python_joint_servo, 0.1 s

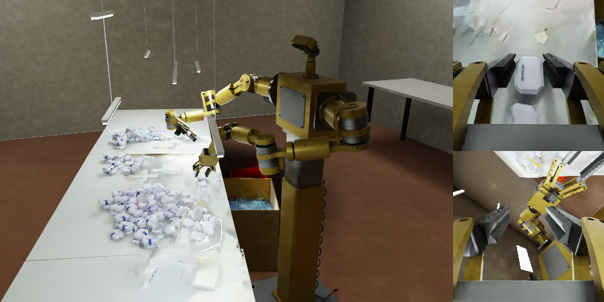R joints -78 30 85 -66 144 94 45, 439 -297 214, -3 100 -7, -76 -7 -64, 55. L joints 12 107 5 -45 -89 41 22, 403 -224 28, 6 -65 -76, -99 8 -14, 42. Camera 939 1613 851, -32 -88 -34, -94 34 0
right.servo_j([-1.356, 0.526, 1.475, -1.155, 2.521, 1.637, 0.782])
right.gripper.move(0.055)
left.servo_j([0.218, 1.863, 0.095, -0.787, -1.551, 0.720, 0.390])
left.gripper.move(0.042)

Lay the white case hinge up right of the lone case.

right.servo_j([-1.357, 0.522, 1.478, -1.155, 2.523, 1.639, 0.785])
right.gripper.move(0.057)
left.servo_j([0.202, 1.855, 0.149, -0.798, -1.603, 0.685, 0.390])
left.gripper.move(0.000)
